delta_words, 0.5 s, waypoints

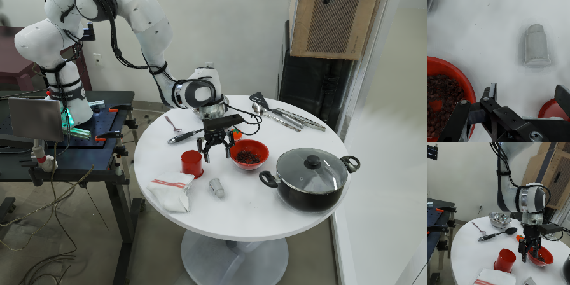R 18 839 962, 13 91 -38, -93 -2 -36, 73. Camera 924, 0 62 79, 100 0 0

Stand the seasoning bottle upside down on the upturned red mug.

R left 13 down 3 near 60 tipnear 1 ccw 1 tipright 1 open 1
